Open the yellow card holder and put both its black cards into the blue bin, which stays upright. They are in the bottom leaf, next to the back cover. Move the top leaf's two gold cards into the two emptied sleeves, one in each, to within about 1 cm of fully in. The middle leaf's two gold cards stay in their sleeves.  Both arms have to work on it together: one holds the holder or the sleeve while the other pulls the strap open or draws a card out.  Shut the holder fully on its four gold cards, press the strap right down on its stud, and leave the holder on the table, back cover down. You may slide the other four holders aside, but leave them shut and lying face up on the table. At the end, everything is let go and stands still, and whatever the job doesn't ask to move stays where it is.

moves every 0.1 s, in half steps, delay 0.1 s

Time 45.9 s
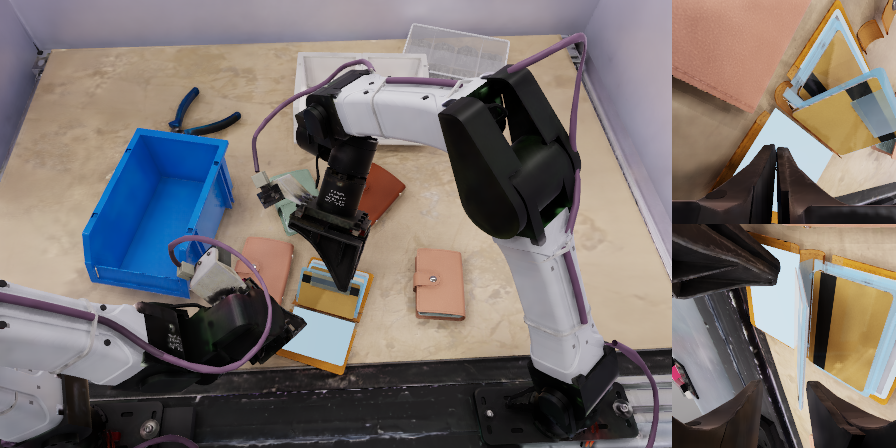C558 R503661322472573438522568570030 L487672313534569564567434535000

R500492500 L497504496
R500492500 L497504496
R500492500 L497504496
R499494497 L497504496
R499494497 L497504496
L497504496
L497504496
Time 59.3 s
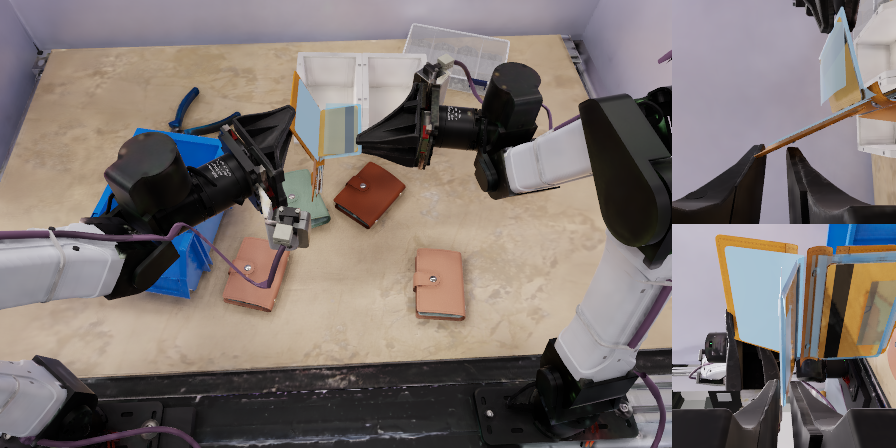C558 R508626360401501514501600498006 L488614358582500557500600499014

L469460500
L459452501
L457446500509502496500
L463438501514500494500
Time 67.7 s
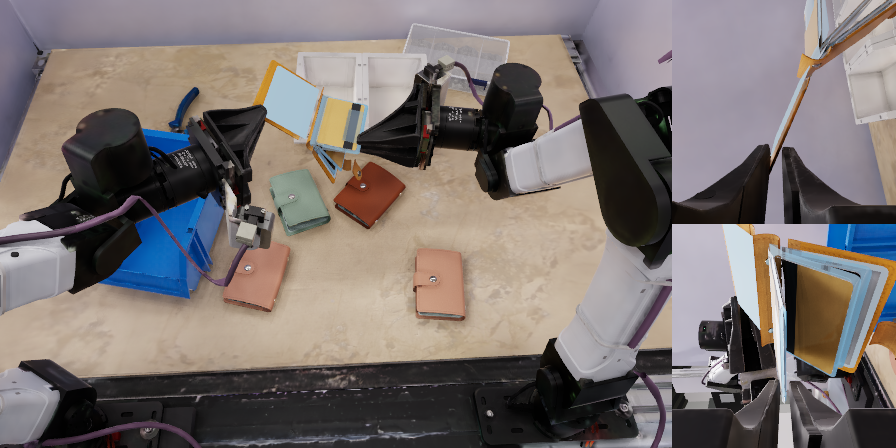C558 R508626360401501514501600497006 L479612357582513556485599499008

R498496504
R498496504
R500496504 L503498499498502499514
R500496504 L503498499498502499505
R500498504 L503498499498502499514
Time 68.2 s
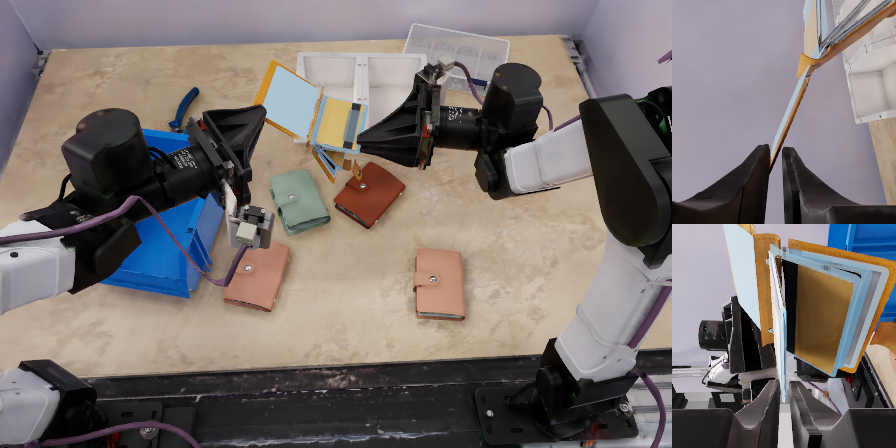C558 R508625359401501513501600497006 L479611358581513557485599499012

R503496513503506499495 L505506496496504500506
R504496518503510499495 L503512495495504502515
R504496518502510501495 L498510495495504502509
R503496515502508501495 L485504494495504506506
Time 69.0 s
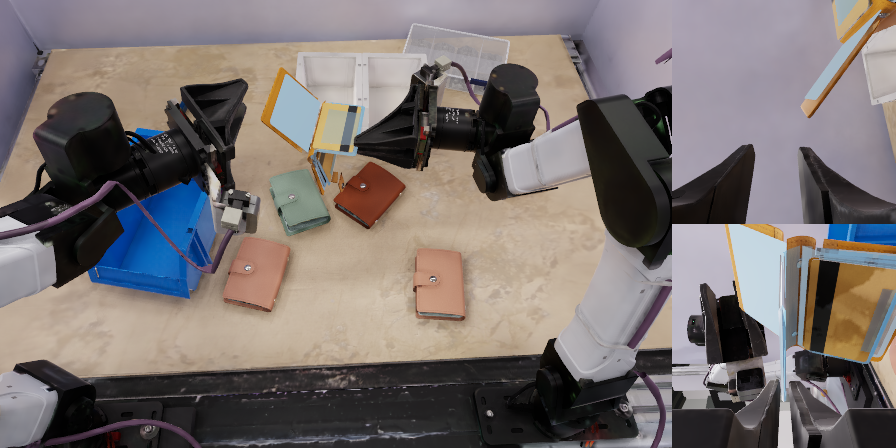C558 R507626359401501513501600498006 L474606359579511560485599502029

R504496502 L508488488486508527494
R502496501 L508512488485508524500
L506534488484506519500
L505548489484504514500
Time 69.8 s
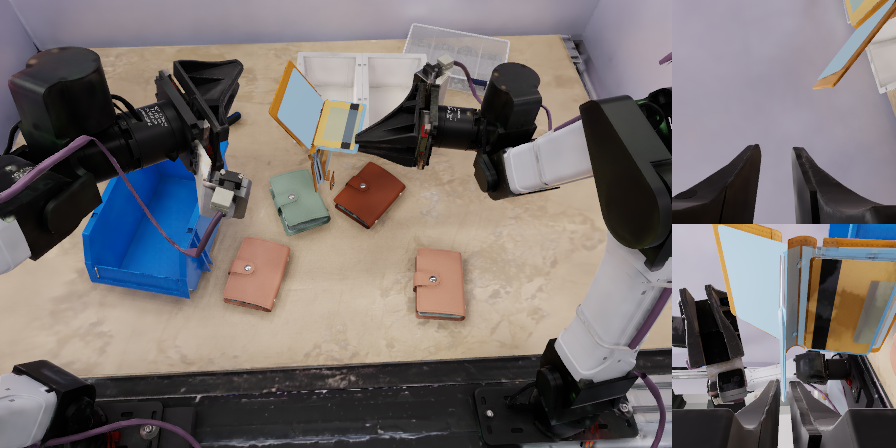C558 R507625360401501514501600497006 L474598359578521558474596500021

L505518494494504504500
L504514497
L503508499
L503504499
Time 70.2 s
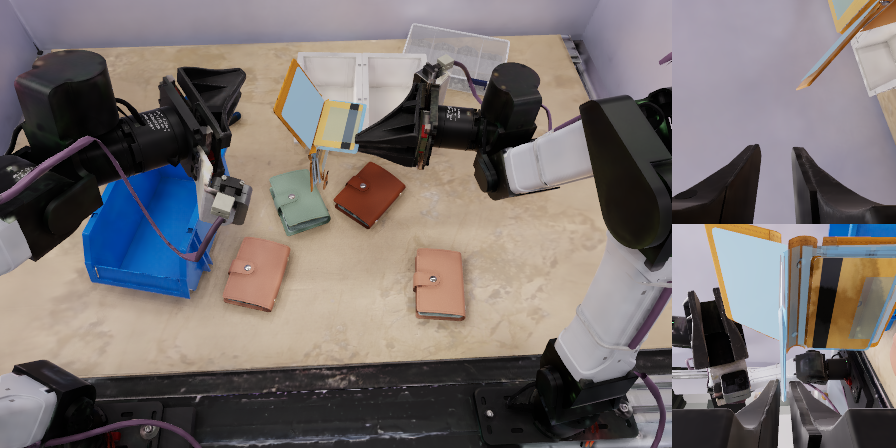C558 R507625360401501514501600497006 L474600358578524557472596498021

L504504500
hold
hold
hold
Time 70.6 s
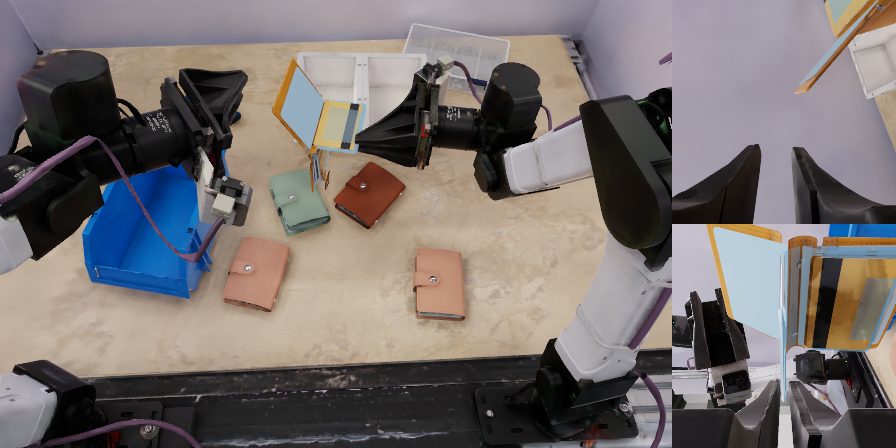C558 R507625360401501514501600497006 L474601358579525556472596498021

hold
hold
L512500508503506513489
L521502515502514526489
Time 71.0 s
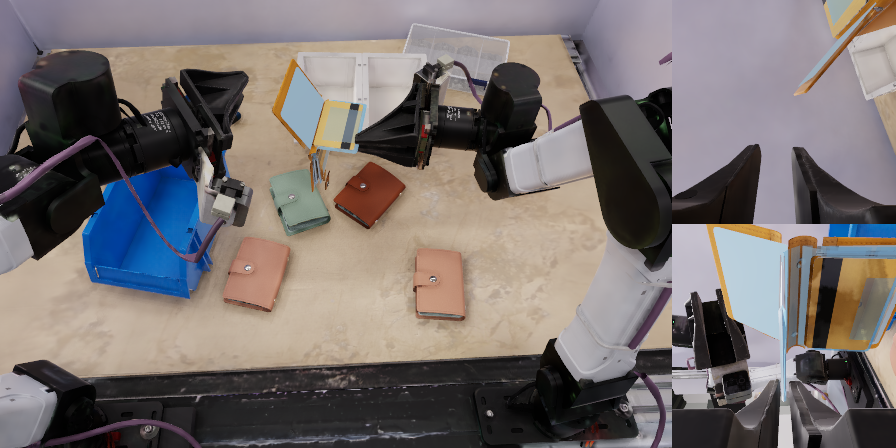C558 R507625360401501514501600497006 L475601358579525556471596498019

L534504517502518535483
L538506513503520538491
L546516499502516528500
L547524492501510521500
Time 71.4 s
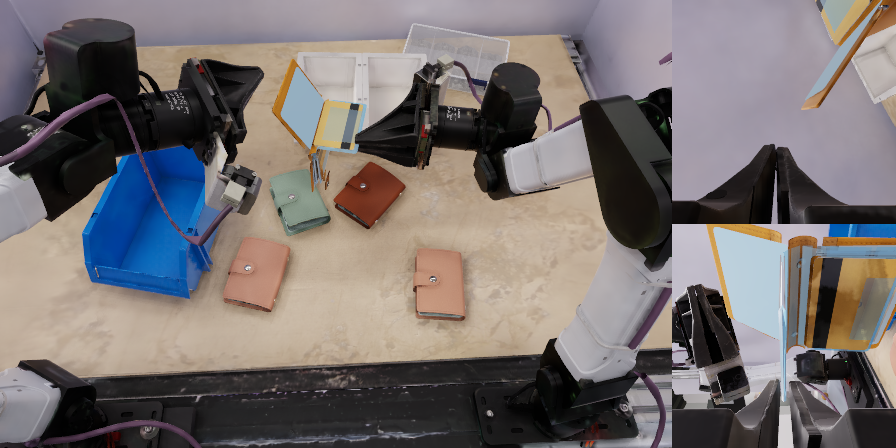C558 R507625360401501514501600497006 L480600361580534550459591502000

L539530493500502513500
L530524499501498507500
L510524507503494504500
L496524512504492502500
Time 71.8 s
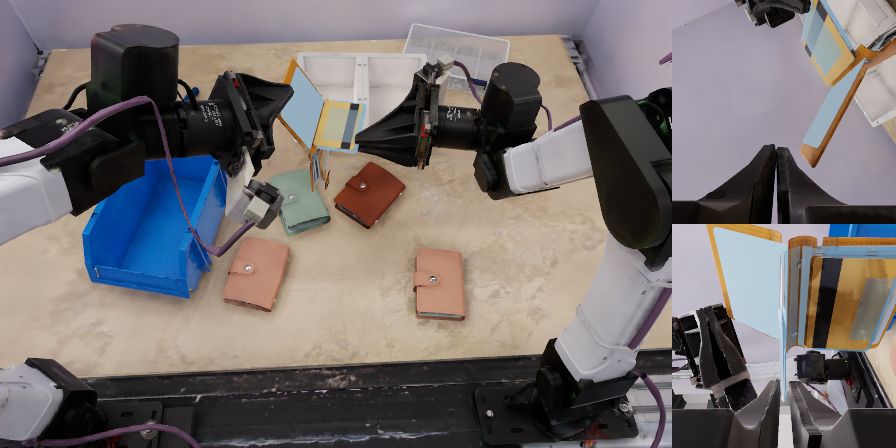C558 R507625360401501514501600497006 L488605359580540544453588504000

L481530511504492500500
L473538509502494501500
L470534510
L470524510504496500500
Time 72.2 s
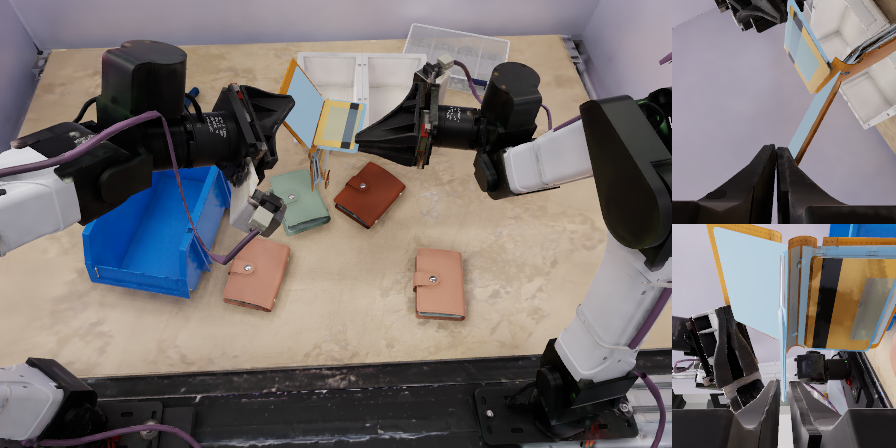C558 R507625360401501514501600497006 L487610359579542545452588503000

L474516507505498498500
L483508503
L486504502
L487504500
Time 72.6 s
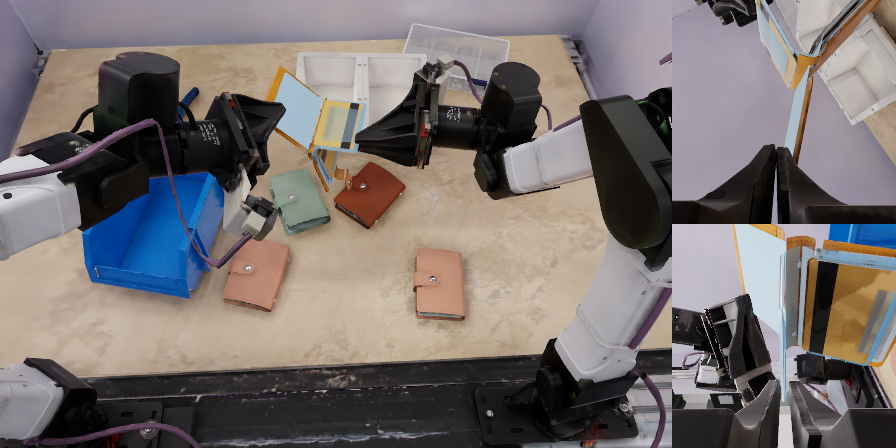C558 R507625360401501514501600497006 L484614360578542546452588502000

L485510499
L482514500
L484510501
L488500501
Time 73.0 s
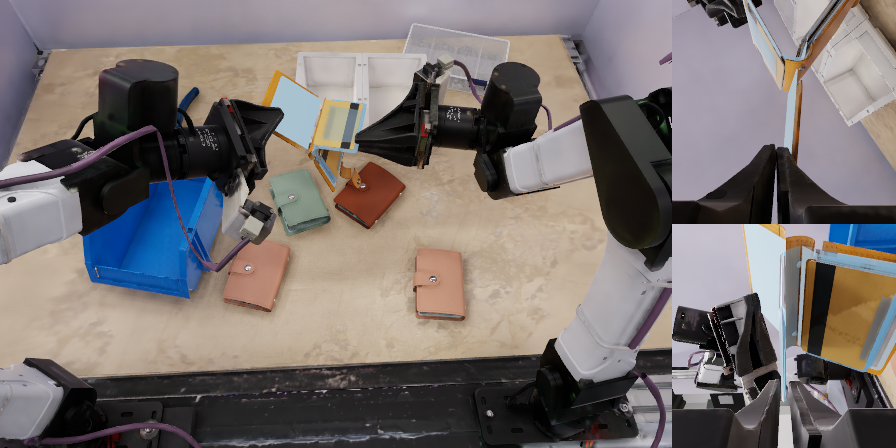C558 R507625360401501514501600498006 L484616360578542546452588502000

L490496502
L491496500
L489496499
L489498499
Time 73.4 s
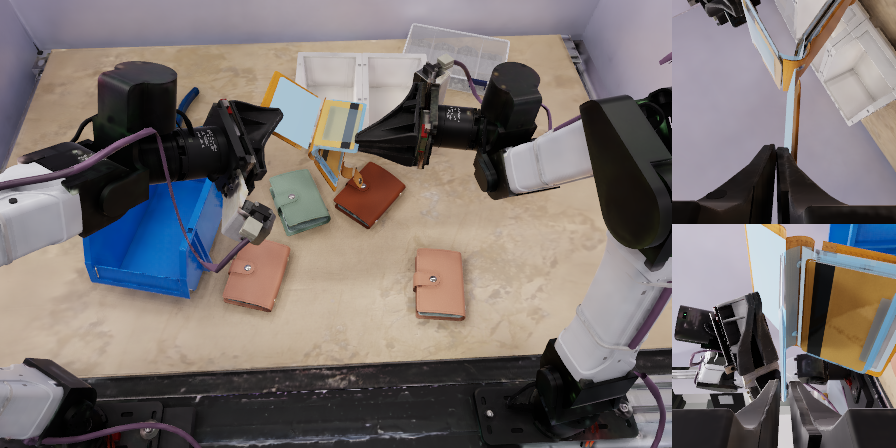C558 R507625360401501514501600498006 L483616361579541546453588503000

L491498500
L493496501
L497496501
hold
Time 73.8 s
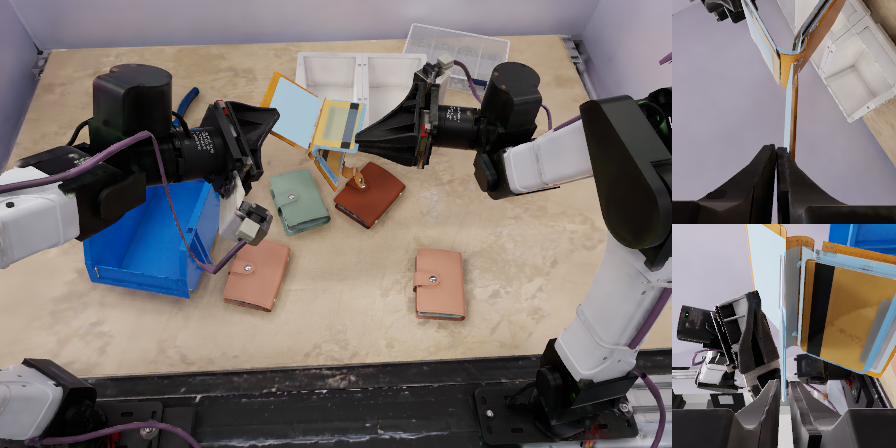C558 R507625360401501514501600498006 L482616361579540547453588503000

hold
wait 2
L507510499499500493500
L513518497497500485500
L521520498497500485500
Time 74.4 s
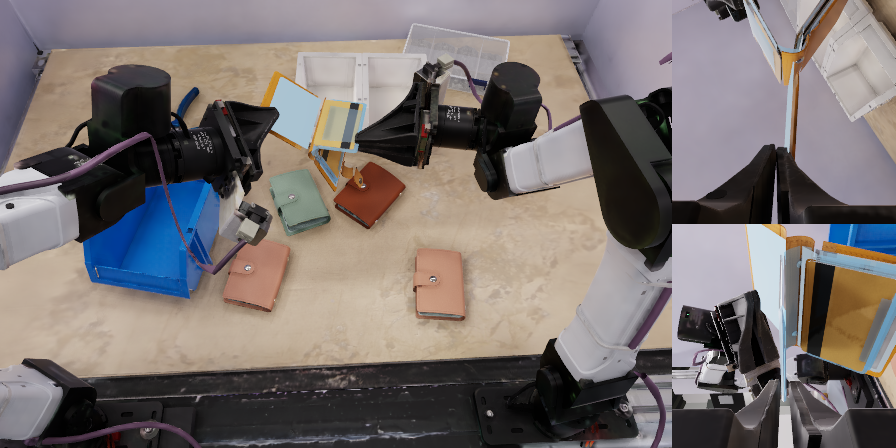C558 R507625360401501514501600498006 L482616361579539548454588504000

L532514499497500487500
L540506500497500492500
L544510498496500495500
L530514502495496497500
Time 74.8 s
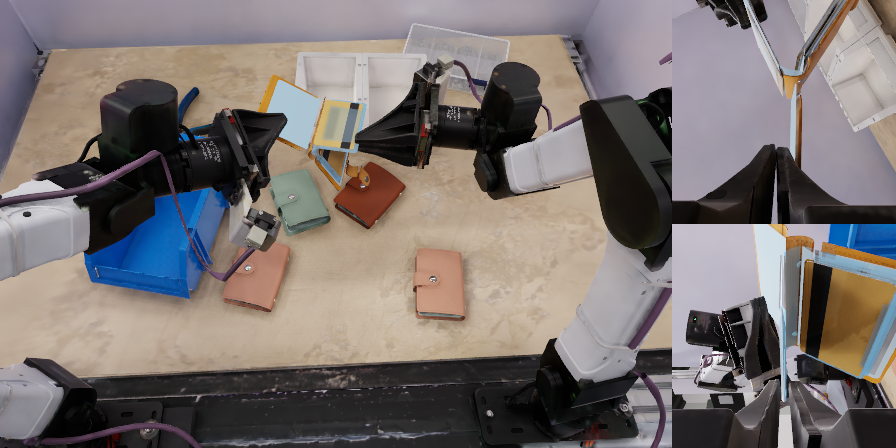C558 R507625360401501514501600498006 L486618359582534547459591505000

L524512506496494500500
L520510508496494500500
L521510506496494500500
L524508506496494500500
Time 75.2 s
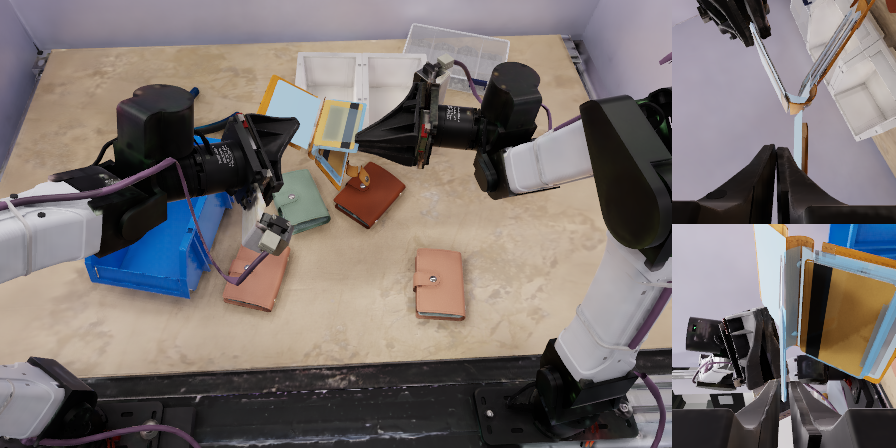C558 R507625360401501515501600498006 L489619359582534546459591505000

L524506506496494498500
L526502507
L520500510
L514500512
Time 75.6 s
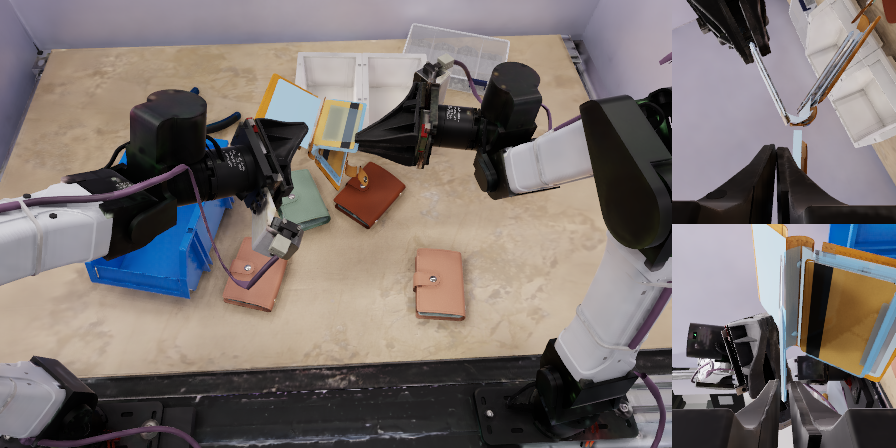C558 R507625360401501515501600498006 L492620358582535546459591504000

L510496512
L510494512
L511496510
L511494510
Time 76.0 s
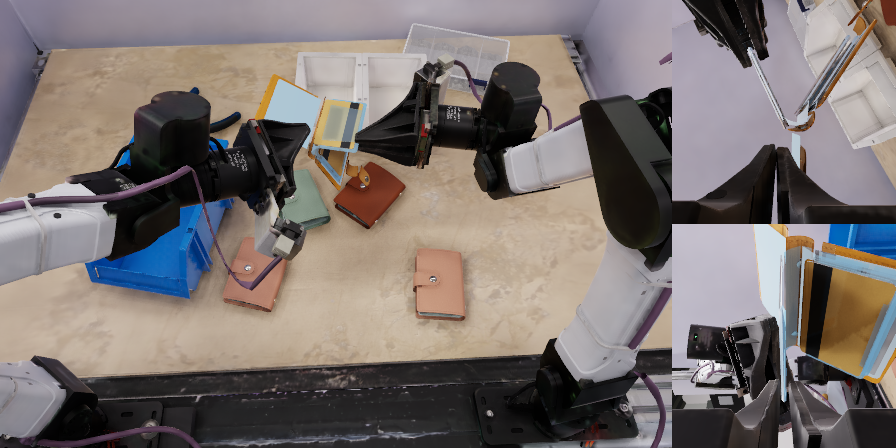C558 R507625360401501515501600498006 L492620358581535547459591504000

L509494509
L505490507
L502490505
L501494503
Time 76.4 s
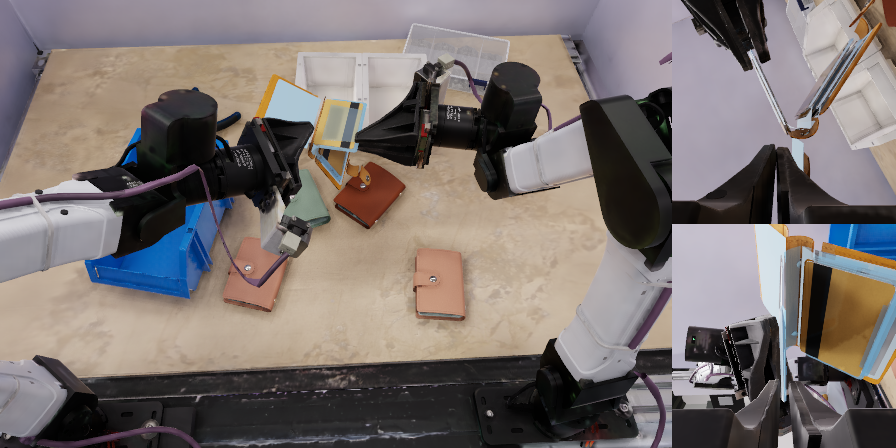C558 R507625360401501515501600498006 L493620359581535547459591502000

hold
hold
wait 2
L506502505500504500500
L512502511498506499500
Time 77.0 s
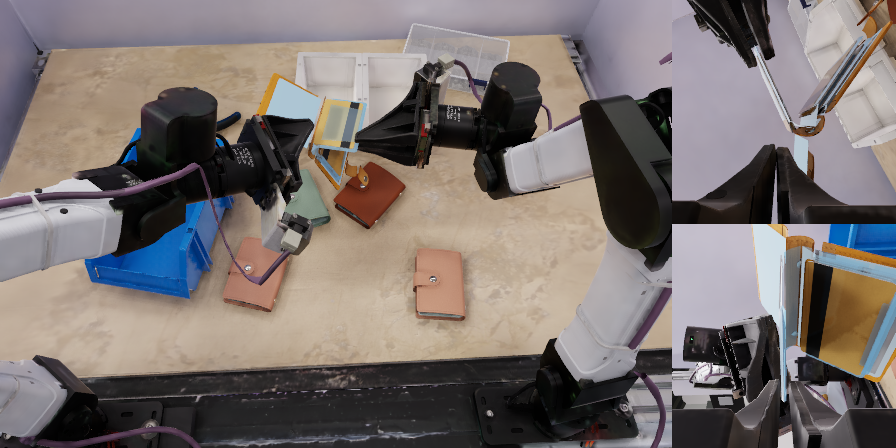C558 R507625360401501515501600498006 L493620360581535548460591502000

L519502516498508499500
L521500515499510497500
L516498508499510497500
L512498506499510497500
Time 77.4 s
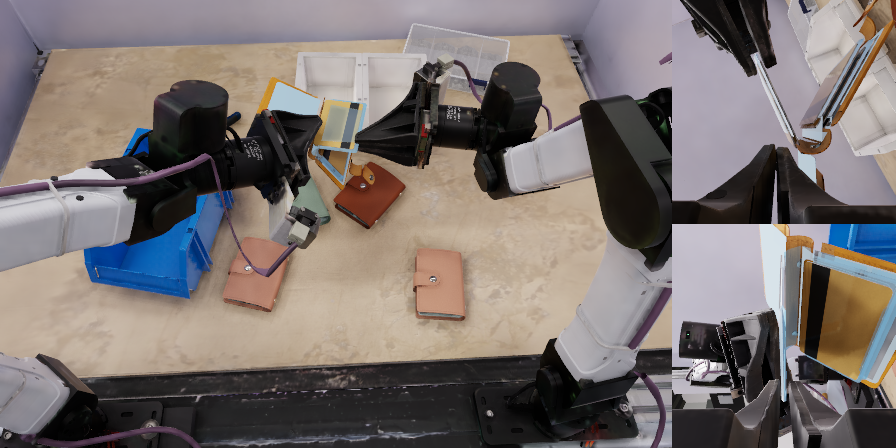C558 R507625360401501514501600498006 L496620362582535546460591502000

L511498505499510497500
L508498506501508498500
L504504502500506500500
L500506500
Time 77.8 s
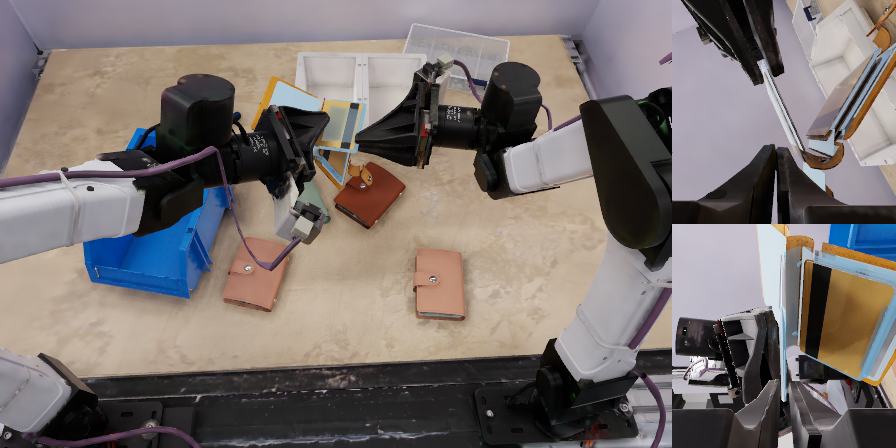C558 R507625360401501514501600498006 L498620363583534544461592502000

L498508499
L498510499
L499512497
L497514496
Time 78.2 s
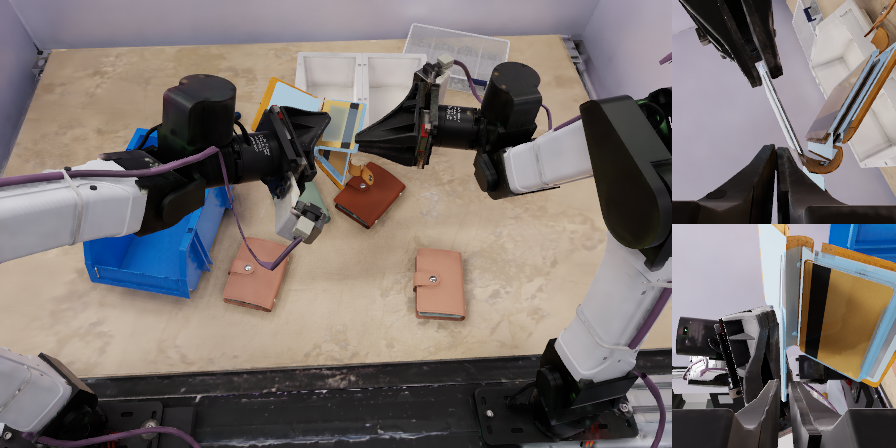C558 R507625360401501514501600498006 L499621363583534544461592503000

L497514496
L496514495
L496516495
L495516493
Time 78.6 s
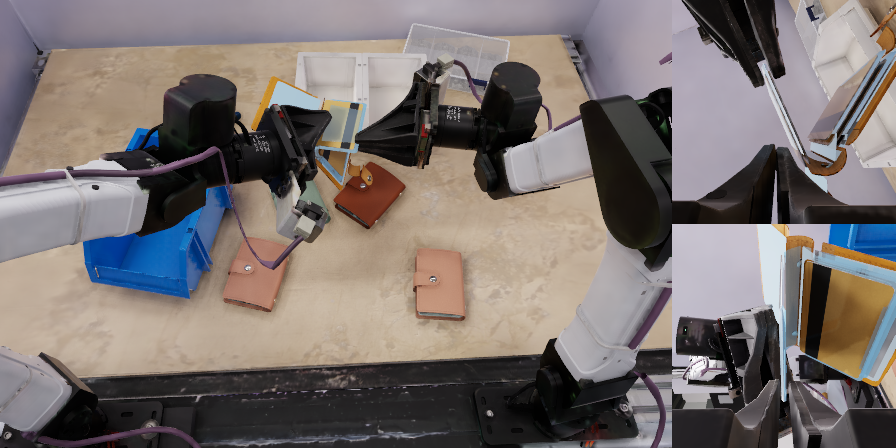C558 R507625360401501514501600498006 L499620364584533544462592503000

L495516493
L494516495
L494516495
L496514495
L497510496
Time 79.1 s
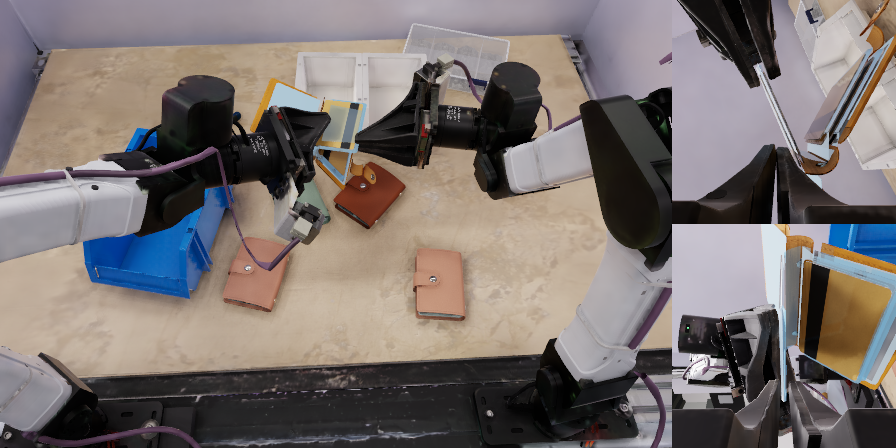C558 R507625360401501514501600498006 L499621363584534542461592504000

L499506497
hold
L498504499
hold
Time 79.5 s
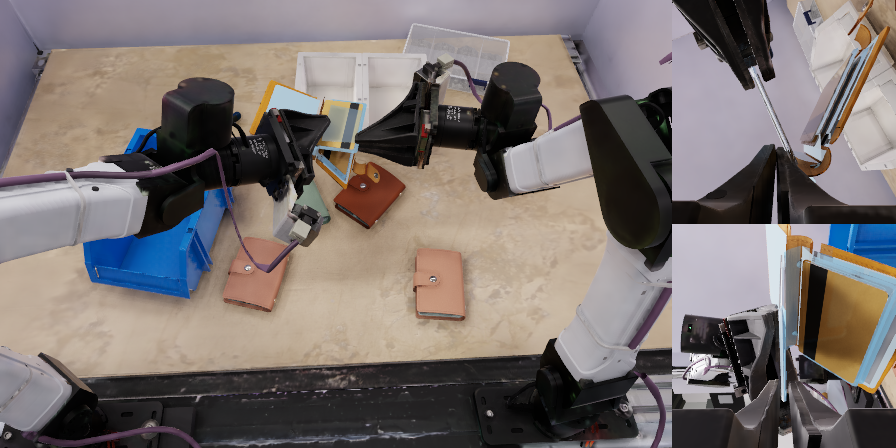C558 R507625360401501514501600498006 L498622363584534542461592504000

L498504499
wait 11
L498500499
L496496500
L493498501
L493498501
L494500499
L494502499
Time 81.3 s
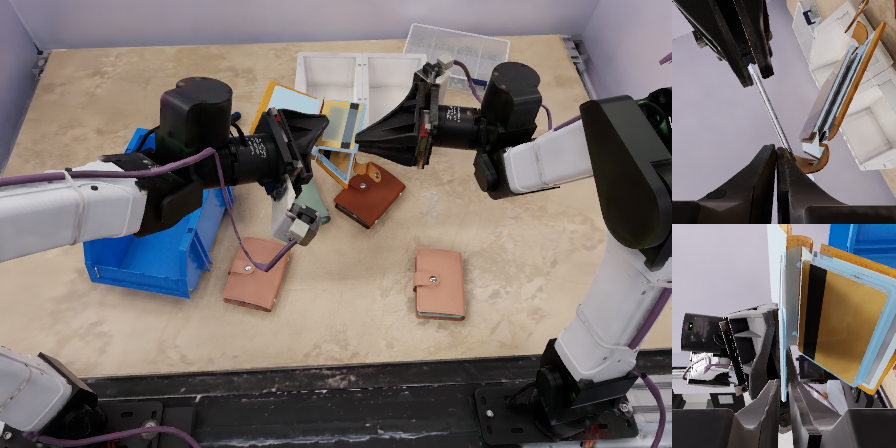C558 R507625360401501514501600498006 L498622363584534542461592504000

L494502499
L491502500
L491502500
L488500501
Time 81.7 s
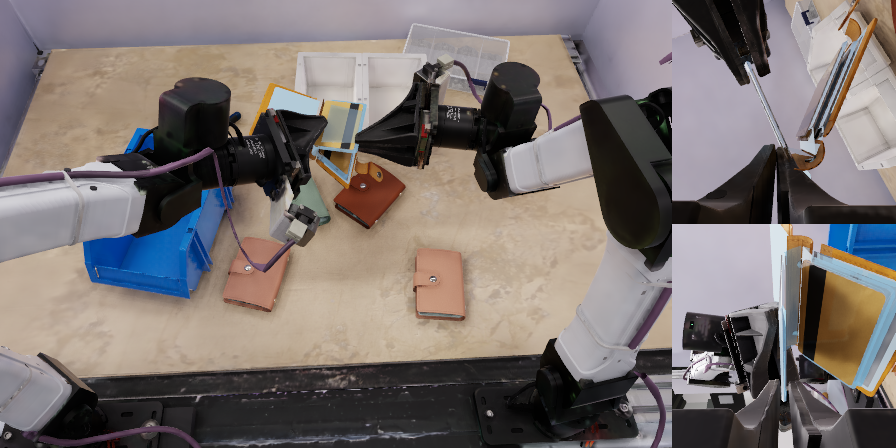C558 R507625360401501514501600497006 L497622363584534542461592503000

L488500501
L488500501
L488498501
L488498501
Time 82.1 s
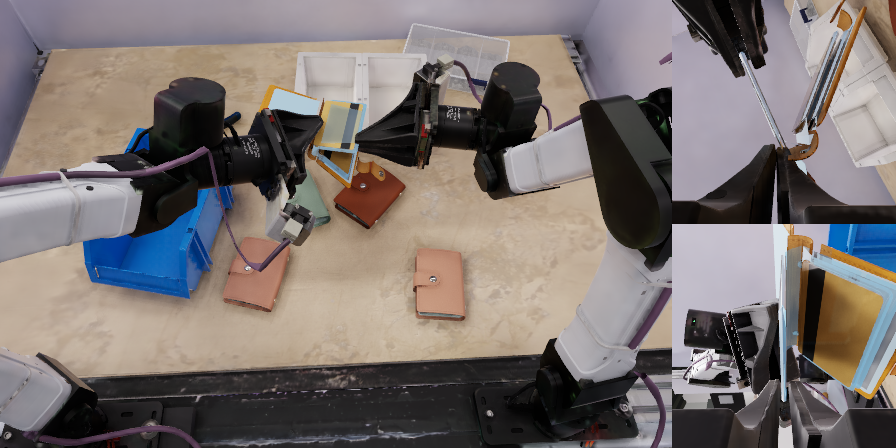C558 R507625360401501514501600497006 L496623364584534542461592503000

L491498500
L495494497
L501484498
L503482499
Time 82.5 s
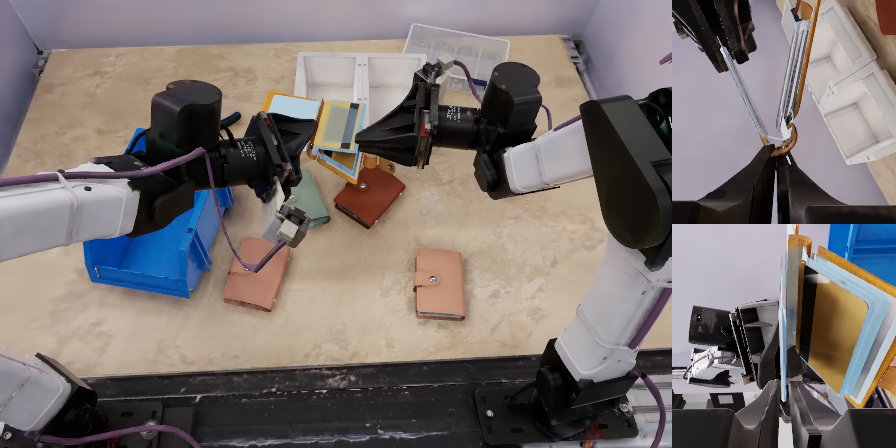C558 R507625360401501514501600498006 L494625364583536542460592501000

L503482499
L503482499
L503484499
L503484499
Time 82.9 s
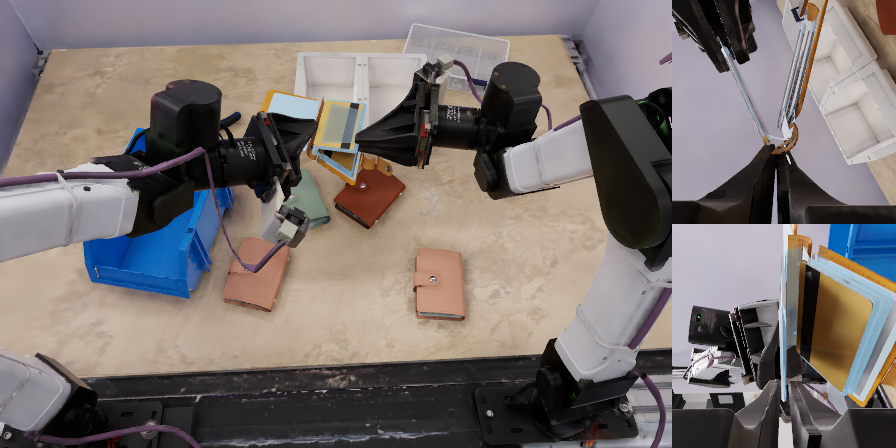C558 R507625360401501514501600498006 L494624364583536542460592501000

L502486501
L502488501
L504490502
L504492502
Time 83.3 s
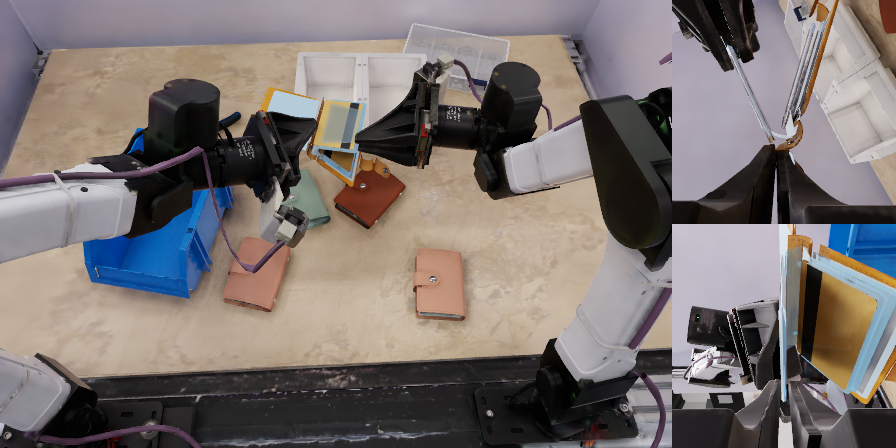C558 R507625360401501514501600498006 L494624364584535542460592502000

L504492502
L504492502
L504492502
L502492501
L502492501
L502492501
L502492501
L502492501
L501492503
L501492503
L501494503
L502494501
L502496501
L502496501
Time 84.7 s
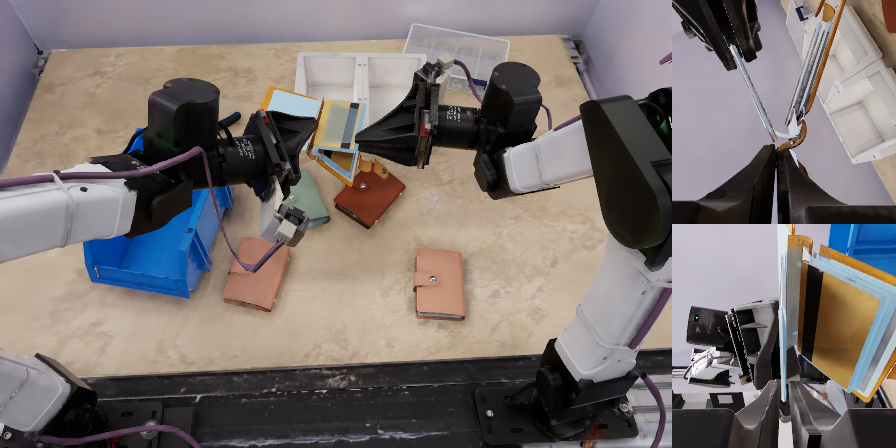C558 R507625360401501514501600498006 L494623364584535542460592503000

hold
hold
hold
hold
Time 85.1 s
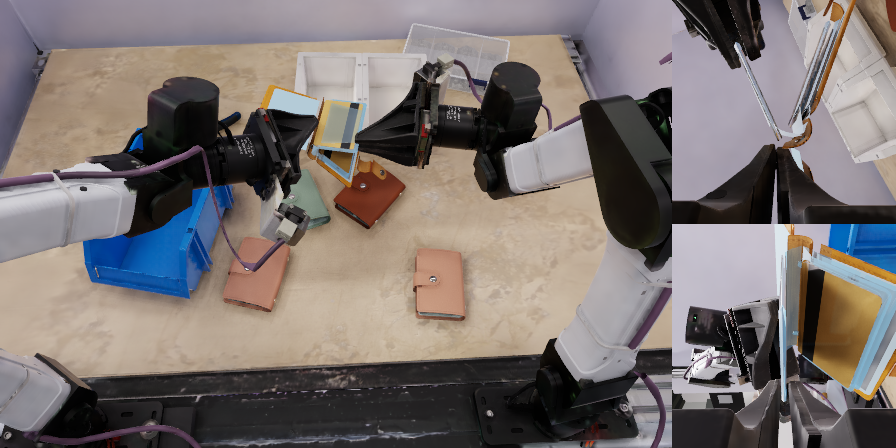C558 R507625360401501514501600498006 L494622364584534542461592503000

hold
L502494501
L504488500
L510490498
L515498497
L514512494
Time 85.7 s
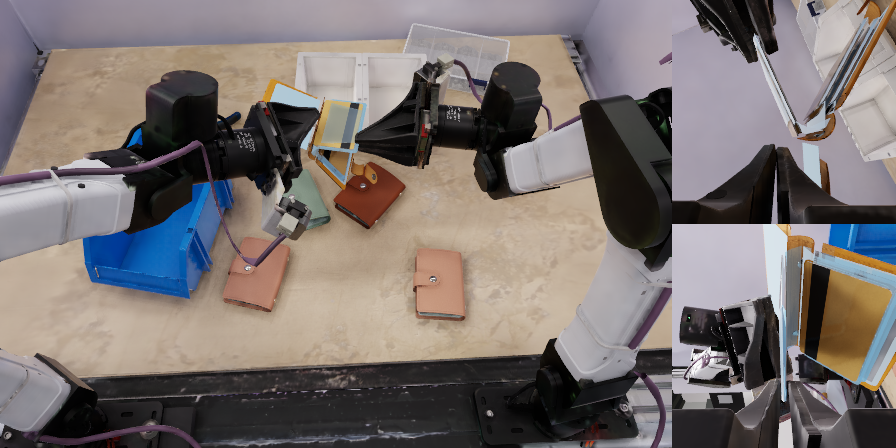C558 R507625360401501514501600498006 L495619364585532543462592506000

L512518495494498504500
L504526500494496504500
L501530503494496504500
L501532503494496504500
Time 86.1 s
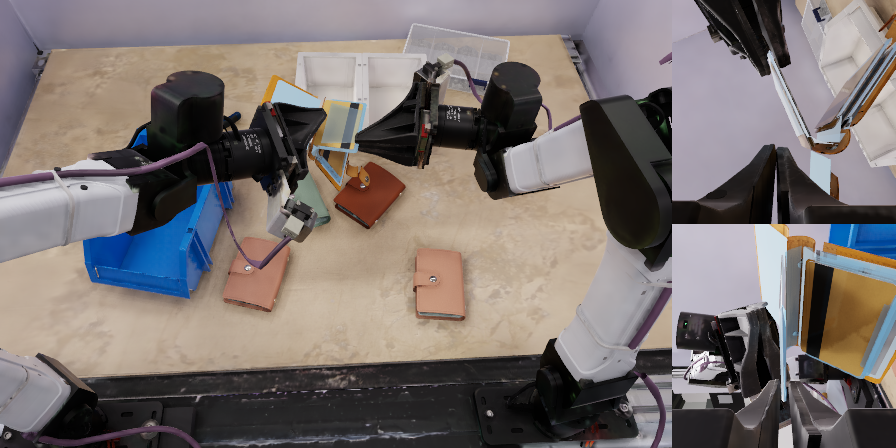C558 R507625360401501514501600498006 L497619363585532542462592507000

L501536503494496504500
L499542502492496503500
L499548502491496504500
L498552499490496506500
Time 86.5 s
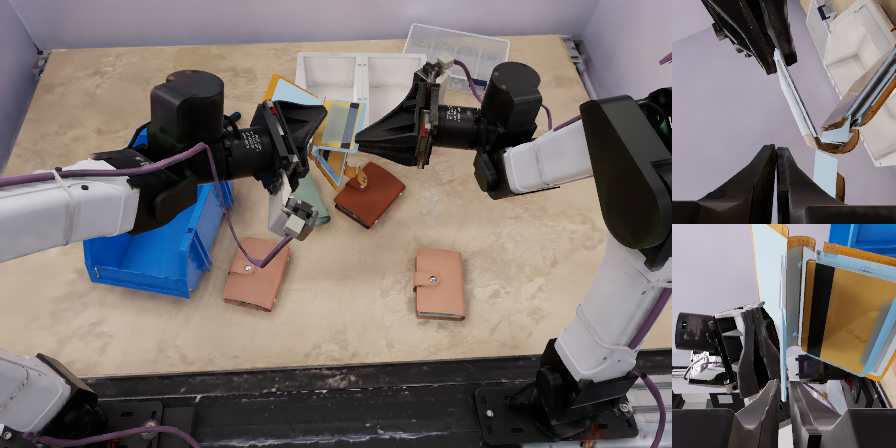C558 R507625360401501514501600498006 L498617363585530542463593508000

L496558498490496506500
L496558498488496505500
L497558496487496507500
L496556495487496507500
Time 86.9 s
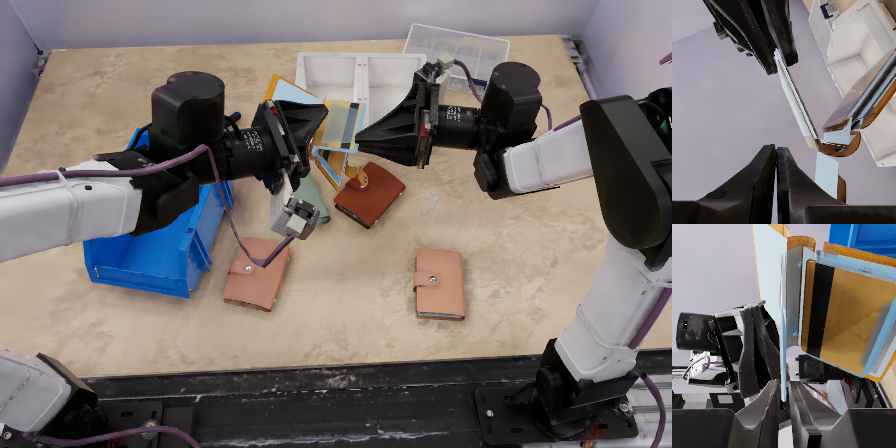C558 R507625360401501514501600498006 L498618364586529543464593509000

L496554495487496507500
L496554495487496507500
L496554495487496507500
L496550495489498508500
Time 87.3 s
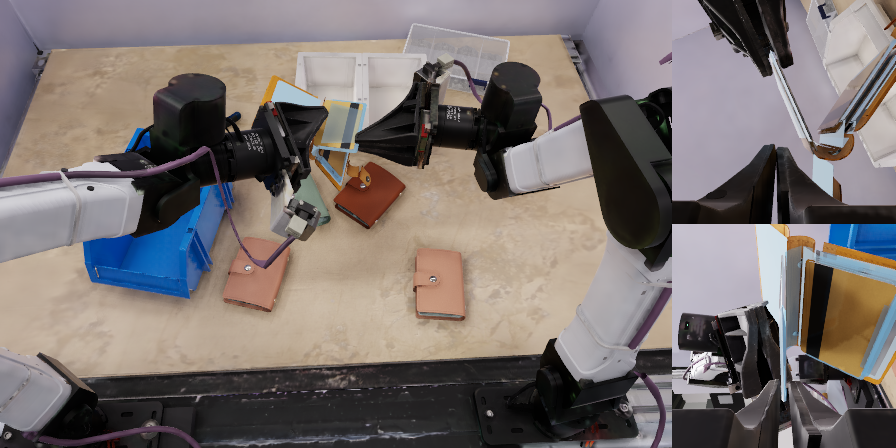C558 R507625360401501514501600498006 L498620364585530543463593507000

L496532498493498505500
L496520498
L496518498
L496518498495500504500
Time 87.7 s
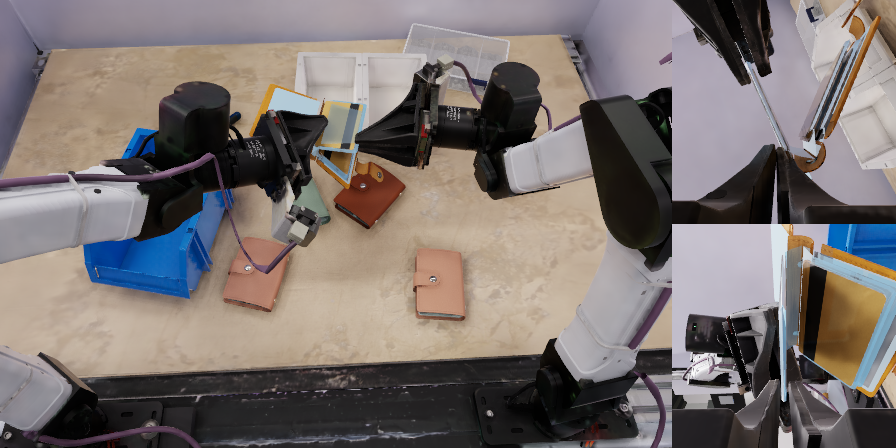C558 R507625360401501514501600497006 L498622364585532543462593505000

L496518498494500504500
L496518498494500504500
L496516498
L497516496
L496516498
L496514498
L497514496
L500514496
L500514496
L499512497
L499510497
L499508497
L499508497
L496508498
L496508498
L495508497
L493508496
L490508497
